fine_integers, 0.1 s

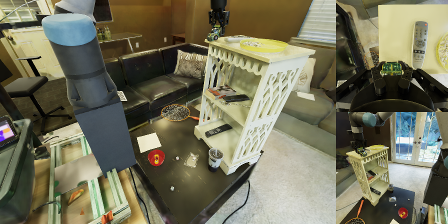R 683 127 783, 18 -2 -98, -16 -99 -1, 62. Camera -8 -514 907, 40 71 -58, 86 -51 -3
68268,12745,78340,31107,-2439,2900,6232

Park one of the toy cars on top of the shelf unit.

72731,11998,77144,31128,-2427,2710,2216
